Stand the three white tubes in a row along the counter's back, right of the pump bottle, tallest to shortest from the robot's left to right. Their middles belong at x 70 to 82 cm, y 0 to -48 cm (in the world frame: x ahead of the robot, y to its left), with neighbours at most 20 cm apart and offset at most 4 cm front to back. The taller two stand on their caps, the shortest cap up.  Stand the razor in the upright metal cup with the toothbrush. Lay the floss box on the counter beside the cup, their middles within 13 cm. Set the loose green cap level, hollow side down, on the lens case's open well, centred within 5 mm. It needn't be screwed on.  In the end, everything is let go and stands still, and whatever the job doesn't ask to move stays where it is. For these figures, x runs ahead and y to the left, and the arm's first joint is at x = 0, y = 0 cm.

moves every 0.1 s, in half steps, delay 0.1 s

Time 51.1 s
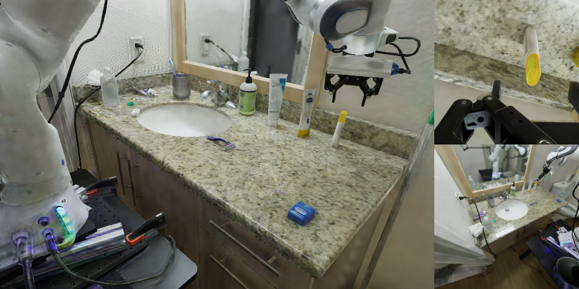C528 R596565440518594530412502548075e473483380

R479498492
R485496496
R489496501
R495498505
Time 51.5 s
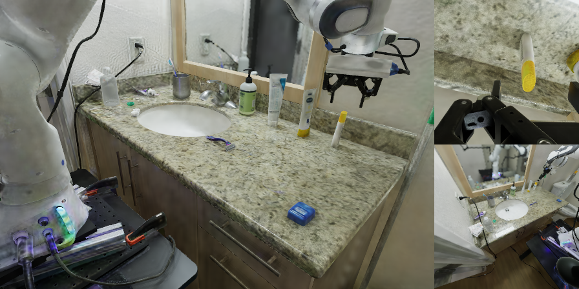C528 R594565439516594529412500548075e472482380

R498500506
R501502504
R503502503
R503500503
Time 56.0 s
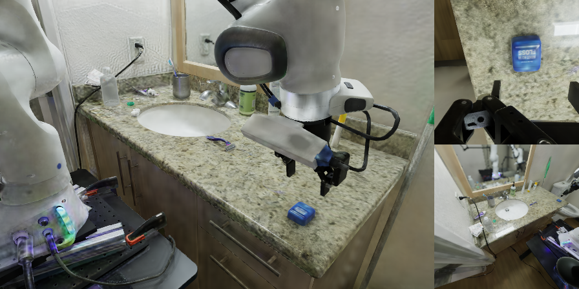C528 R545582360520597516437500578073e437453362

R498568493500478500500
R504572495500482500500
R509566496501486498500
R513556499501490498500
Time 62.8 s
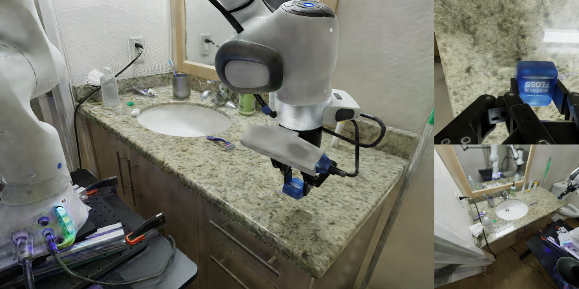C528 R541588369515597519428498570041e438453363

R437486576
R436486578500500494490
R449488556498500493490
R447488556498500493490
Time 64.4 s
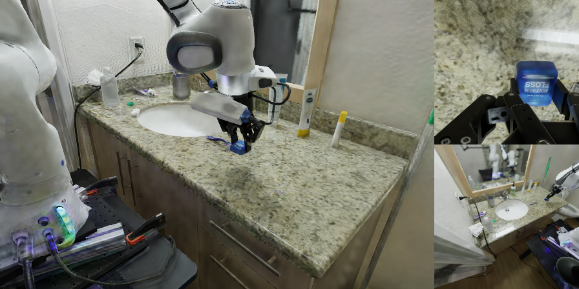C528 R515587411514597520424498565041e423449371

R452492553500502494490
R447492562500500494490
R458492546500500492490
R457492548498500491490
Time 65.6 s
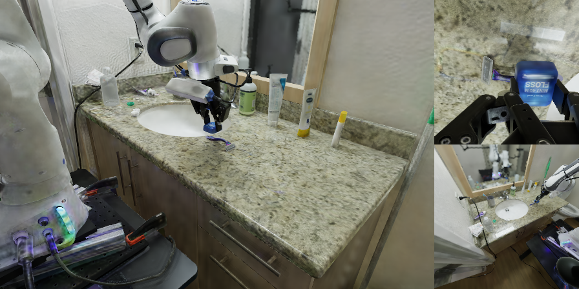C528 R494585443513597520421497562041e416449376

R462498554500498494490
R458498567500498494490
R468498555502500494490
R467500564504500495490
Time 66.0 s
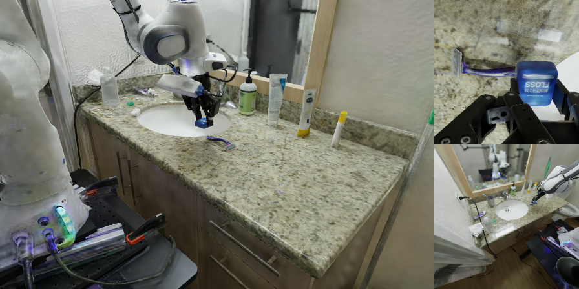C528 R488585451514597519420499560041e415449377

R466502567
R461504580503498497490
R469504566
R466504569
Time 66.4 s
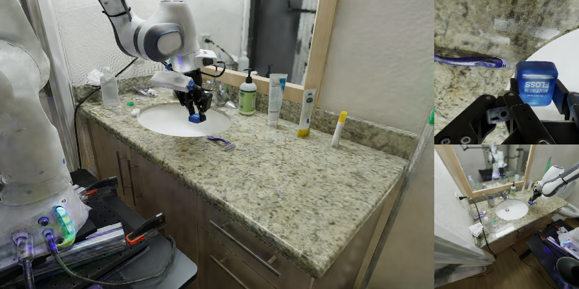C528 R483585459515597519420501560041e416449379

R465504573504498499490
R458504584
R463504571
R461506572506498502490
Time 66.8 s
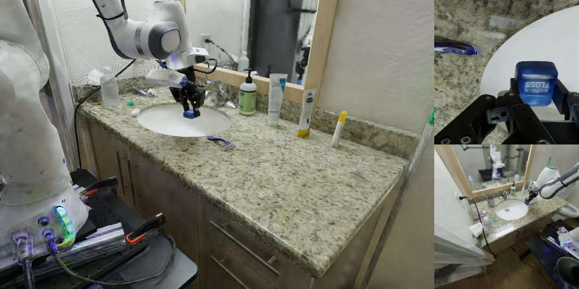C528 R476585470516597519419502559041e420450381

R460506576
R453506584504496501490
R461506570
R459506570
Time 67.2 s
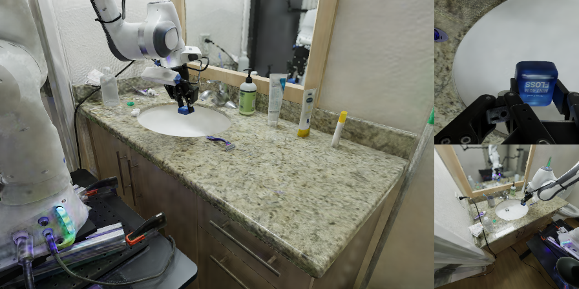C528 R470585481516596521418501557041e424452384

R461506572501498504490
R456506581
R464506567499498502490
R462508568
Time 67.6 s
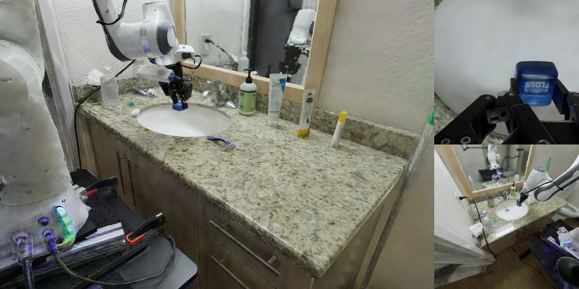C528 R464585491515596521417501556041e427454388

R461508572499496502490
R454508583
R464508569
R461508570
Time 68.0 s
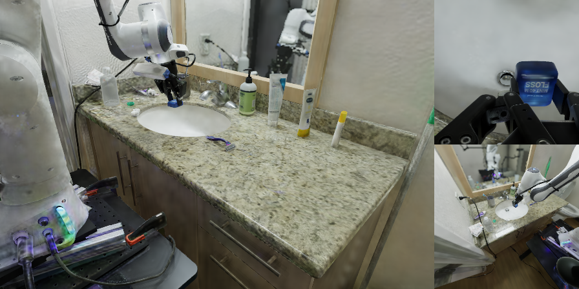C528 R457585501515597522416501555041e430456393

R460510574499498502490
R456508583
R462508568499496502490
R461508572
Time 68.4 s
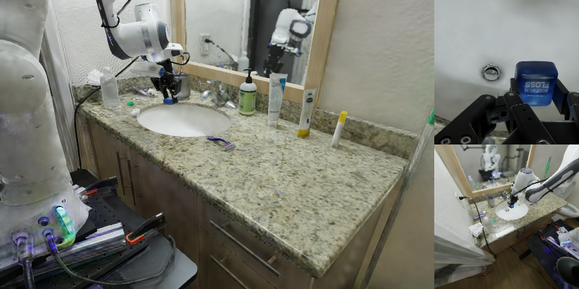C528 R451586510514597521416501554041e432460399

R460508576
R455508585501496502490
R461508570
R460510574
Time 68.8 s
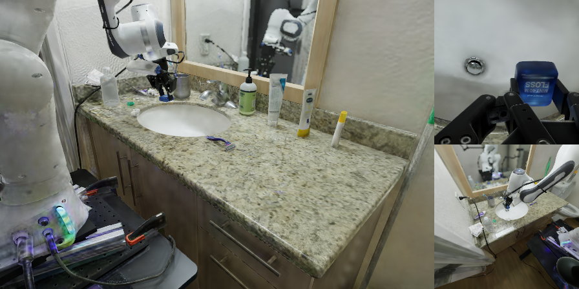C528 R445587520514597522415500552041e433464405

R459510578500498500490
R453508586
R459506572500498500490
R458506575499496502490
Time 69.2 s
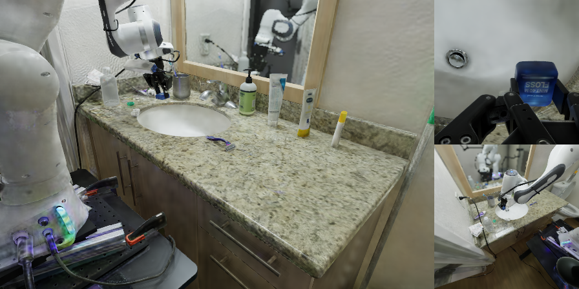C528 R439587530514597522414501551041e433469412

R459508580
R454508589
R463508573501496502490
R460510576
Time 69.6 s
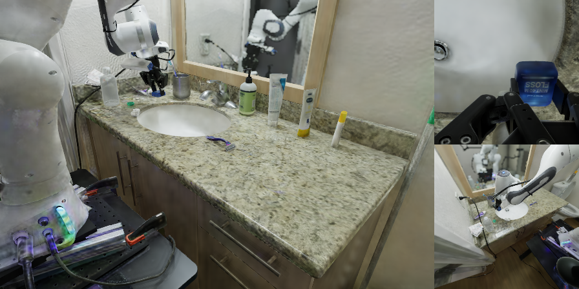C528 R434588539513597522413501550041e432473418

R461512580
R462512583500496500490
R471522581
R483530576
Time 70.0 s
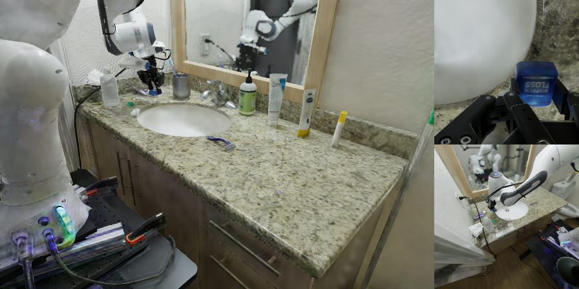C528 R429589548513597522413501549041e431480425

R494528559
R508530546
R513528535
R515526529
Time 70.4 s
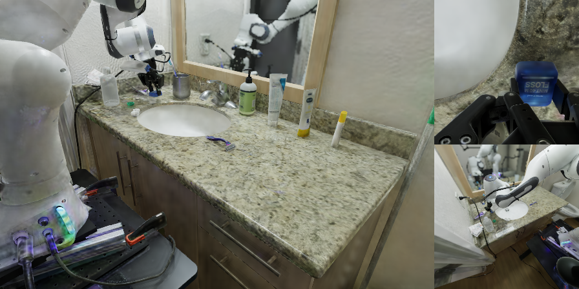C528 R428594556513597522413501550041e430488431

R512520524
R507516521501494502490
R505514518502492501490
R506512516500492500490
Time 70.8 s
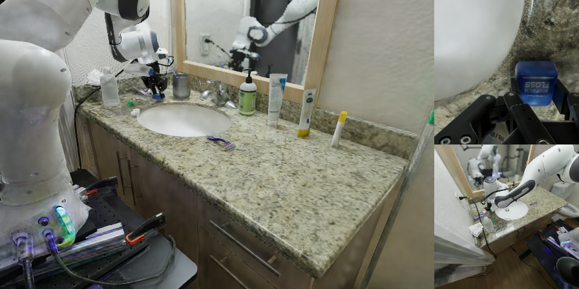C528 R431597558513597522414501550041e431492432

R506512516502492501490
R506512516501494502490
R502508513501494502490
R499504512501492502490
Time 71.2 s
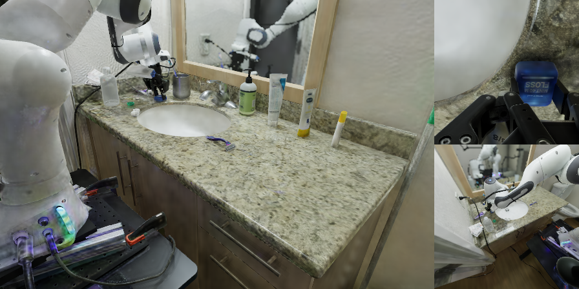C528 R432599559514597522414501550041e431493433

R495500511502492501490
R493498509502492501490
R493498509502494501490
R493498509501494502490
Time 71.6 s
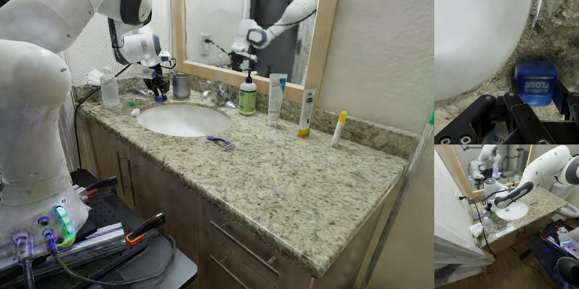C528 R433599559514597522413501550041e431494434

R496498507
R496500507
R496500505
R495502503
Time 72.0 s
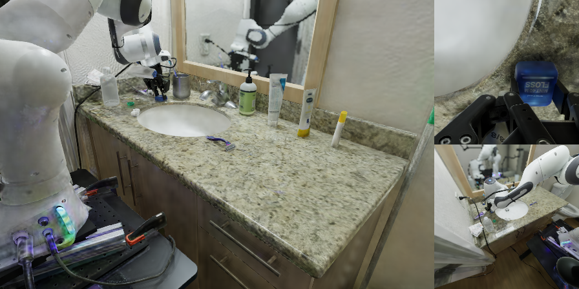C528 R433599560514597522412501547041e431494434

R493500502
R496500501
hold
hold
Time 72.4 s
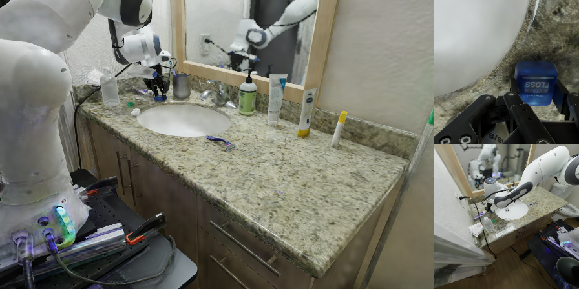C528 R432599560512597522412500547041e431494434

hold
hold
R501500498500500500515
R501500498500500500515
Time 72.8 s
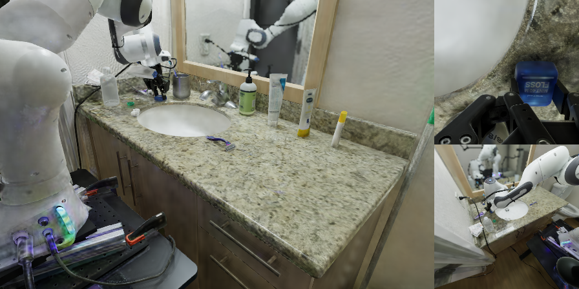C528 R432599560512597523412500548041e431494434

R501500498500500500515
R501500498500500500508
R501482498
R501466498
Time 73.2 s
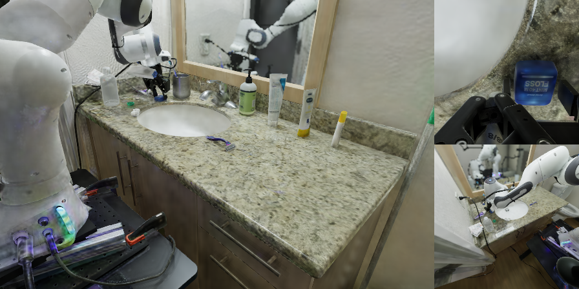C528 R432599560512597523412500548056e431494434

R501438498
R500412494
R499412489497500497493
R499422481495500496493
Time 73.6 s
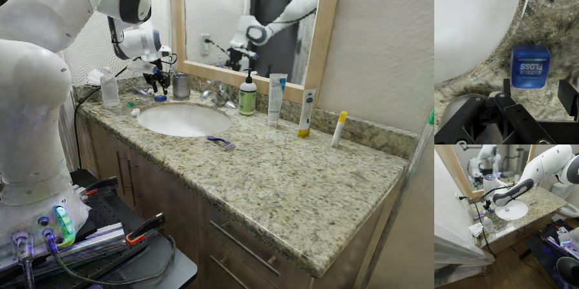C528 R432590563511596525412498547053e430492433

R500450479494500498500
R500474477492500498500
R500490477492500500500
R500496477492500500500
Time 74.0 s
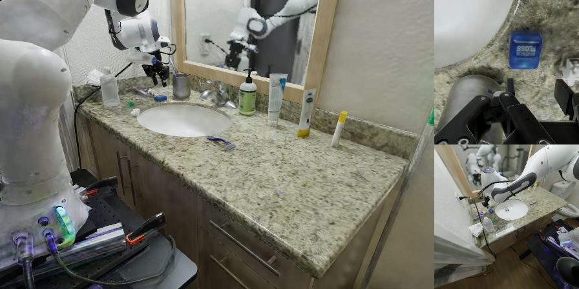C528 R432585563512596525412499547049e430489431

R500496479494500500500
R500494479494500500500
R499494481
R500494485
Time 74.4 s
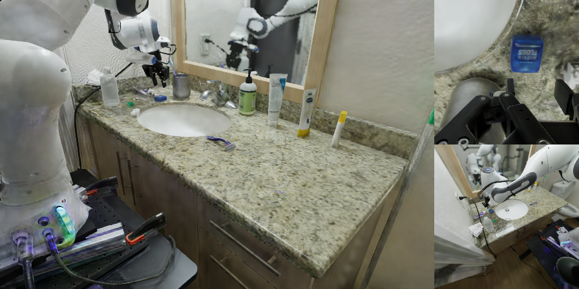C528 R432585561512597523412499547049e430489431

R501494490
R500498492
R500500494
R499502496
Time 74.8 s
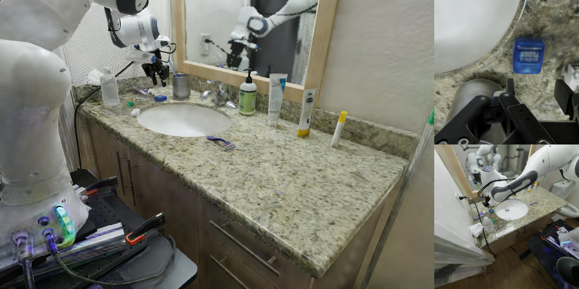C528 R432584560512597522412500547049e430488430

hold
hold
hold
R501500504
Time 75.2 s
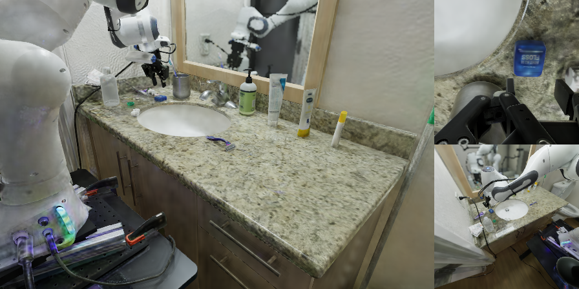C528 R432584559512597522412500547049e431487430

R501500504
R501500504
R501500504
R499500504
R511502497500504500500e502498499
R542506477495512503500e511492491
R591514443490526507500e525482478
R645522398482542513500e539468463
R691526348474558518500e551454444
R714526301470570525500e558442427
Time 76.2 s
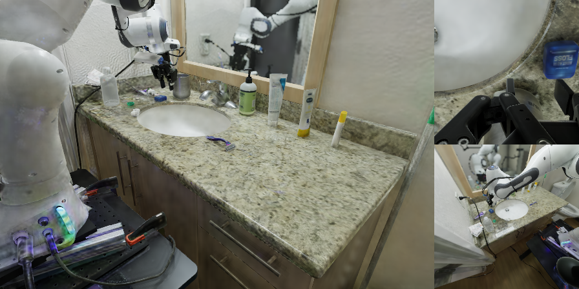C528 R450588549508599514422497562049e435485426

R651514343476552518500e539452443
R644510316477558523500e536446431
R638506284475572530500e531438419
R649502232474590540500e533430399
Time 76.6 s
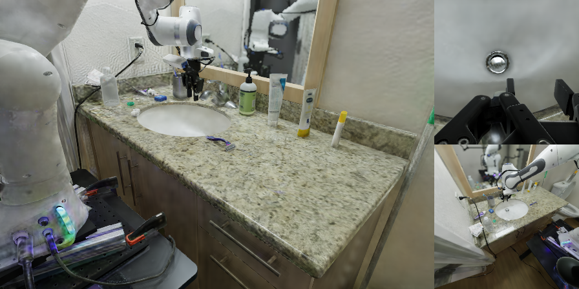C528 R477591523495600501447496585049e444479416

R618494290482570528500e523444419
R615486277485578529500e517442409
R584480268489588538500e509440403
R565472250495602548500e500436392
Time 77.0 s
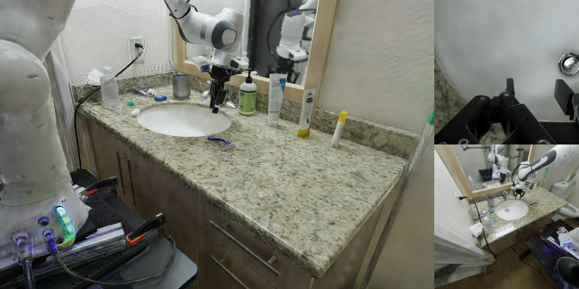C528 R499591487476597500488497599049e449471402

R555462247500608552500e492436383
R538452270507606550500e480438386
R518446305512598545500e469444398
R504446345516588538500e462452414
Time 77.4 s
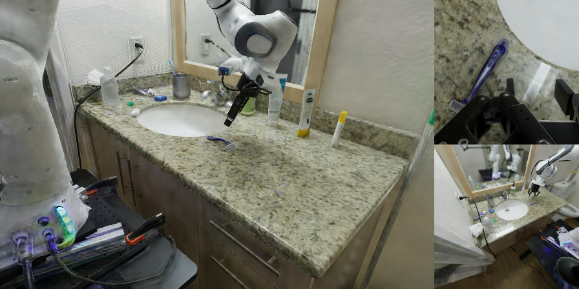C528 R511586449457587524545498589049e449463386

R493450384516574532500e459460430
R489458420514556525500e465468448
R486468454510538517500e471480469
R484480483503520511500e481488486
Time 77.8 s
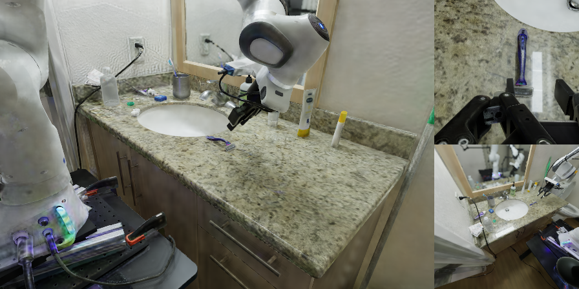C528 R513580432458578547573498569049e446458376

R485488502500508508500
R487492509498502506500
R491494510496502505500
R493496510496500505500
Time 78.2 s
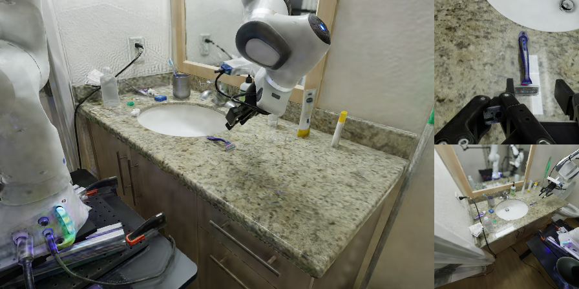C528 R511579431459577549575498566049e444457375

R493496509
R495496509
R498496506
R501496502
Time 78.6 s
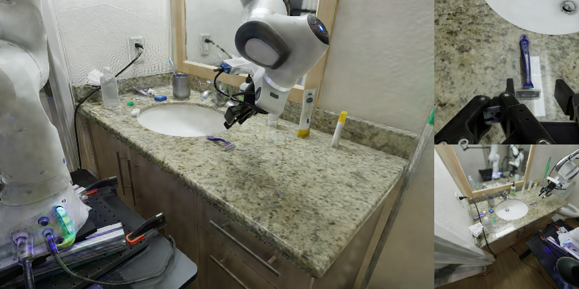C528 R510579432458576549575500566049e444457375

R504498499
R505500497
R504502495
R504504495
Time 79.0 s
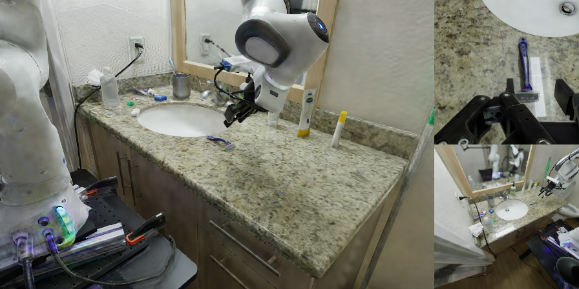C528 R510578433458576549575500566049e444457375

R502504494
R502504494
R501504496
R502504499
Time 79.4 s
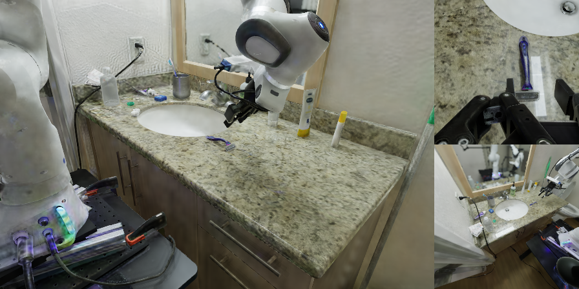C528 R510578432457577548575500566049e444457375

R502504499
hold
hold
hold
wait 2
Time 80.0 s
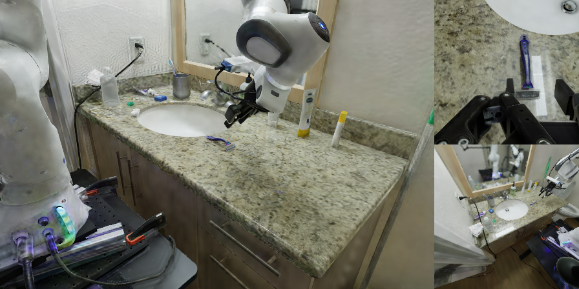C528 R511578432457577548575500566049e444457375

hold
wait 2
R487520517500498500491
R474542534500496500491
R474542534500496500494
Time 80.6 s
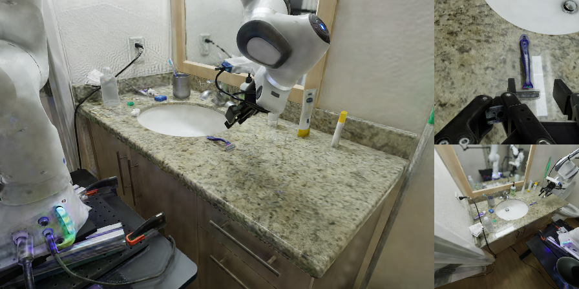C528 R510580433456576547574501567039e445458376

R471554544501496498500
R473556544501498496500
R475554543504498495500
R482552534505500495500
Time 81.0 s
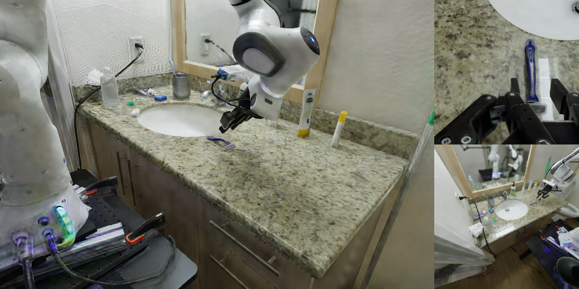C528 R505587438453576544571504570040e448460379

R489548524506502493500
R496544515506504493500
R497538512506504493500
R497532512506502493500
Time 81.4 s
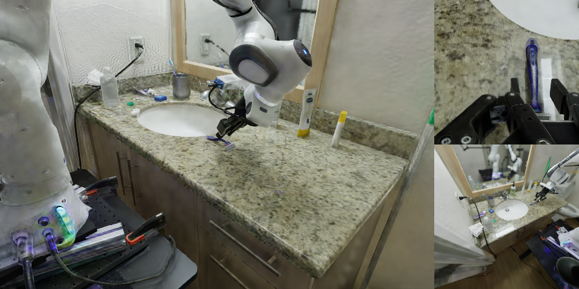C528 R504593440452576544571505570040e450462381

R496528513507502491500
R498526514507502491500
R498526514507502491500
R496526513506502493500
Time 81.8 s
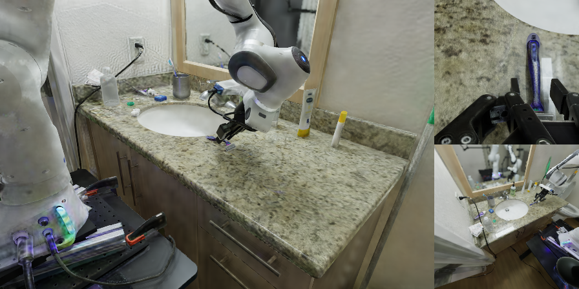C528 R503596440452577543571504570040e452463382

R497520512506504493500
R499514512506504493500
R499510510506502493500
R499506510507502491500
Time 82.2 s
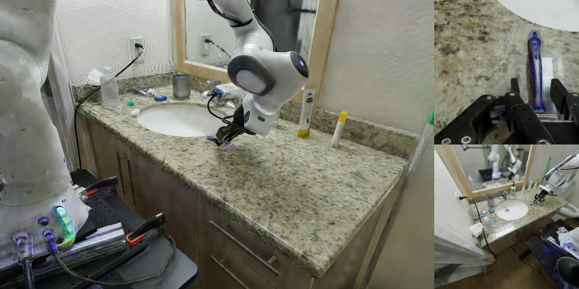C528 R503598440452576543571505570040e453464382

R499506510507502491500
R499506510507502491500
R496504507505502495500
R495502503
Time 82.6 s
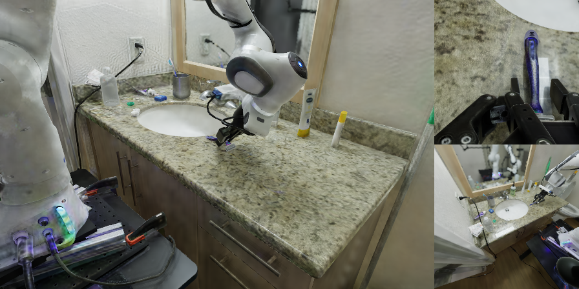C528 R503599442454577545572501570040e453464382

hold
R500496500
R500494500
R500494500
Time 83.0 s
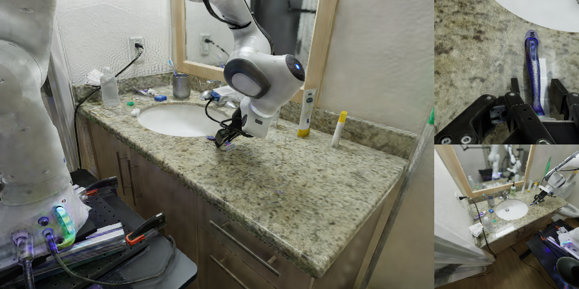C528 R503599442455576546572500569040e453464382

R500494500
R499496498
hold
hold
hold
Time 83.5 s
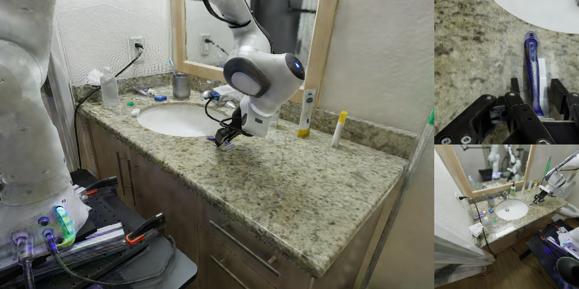C528 R503599442455577546572500569040e452463382

hold
hold
R502498501500500500460
R502498501500500500460
R500498500500500500464
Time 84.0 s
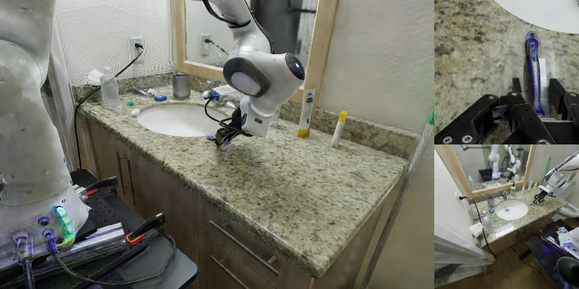C528 R503599442455577546572500569026e452463382

R500500500500500500474
R500500500500500500483
R500500500500500500489
R500500500500500500490
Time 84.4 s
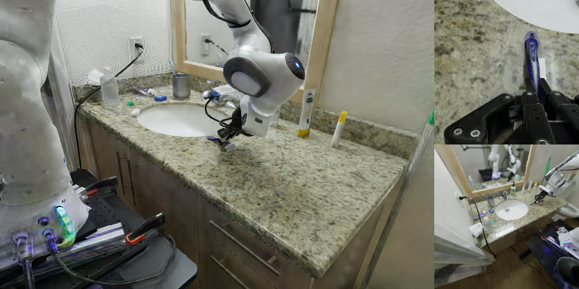C528 R503598442455577546572500569010e451463381

R500500500500500500490
R500480500
R500462500
R500428500
R494400498
R491402495
R489414488495500505490
